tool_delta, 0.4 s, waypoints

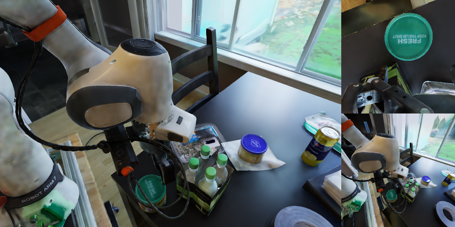R -44 466 308, 0 100 2, -43 -2 90, 89. Camera 593, -2 66 75, 100 2 0

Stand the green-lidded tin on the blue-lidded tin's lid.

R500490519502501498500
